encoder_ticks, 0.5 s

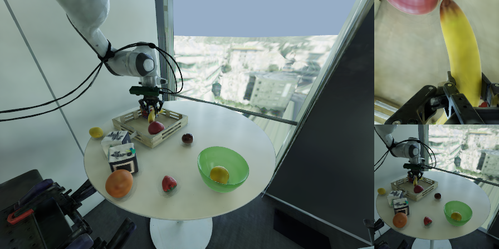R joints 4 43 11 -93 -10 134 -7, 673 161 56, -1 0 -100, -47 89 1, 34. Camera 240 -365 377, 72 48 -50, 57 -82 3
2090,2534,2176,995,1932,3568,1963,34

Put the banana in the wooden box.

2098,2568,2171,1017,1929,3588,1970,0
